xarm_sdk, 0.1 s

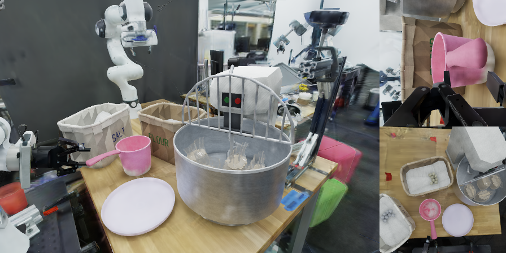R 257 215 136, 94 -23 -27, -28 -3 -96, 52. Camera 218 -506 508, 54 74 -40, 80 -60 -4
arm.set_servo_cartesian([257.3, 214.9, 136.0, -105.6, -5.6, -102.3])
arm.set_gripper_position(500)

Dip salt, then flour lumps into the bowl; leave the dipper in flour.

arm.set_servo_cartesian([259.6, 214.1, 133.8, -104.3, -5.1, -100.7])
arm.set_gripper_position(505)
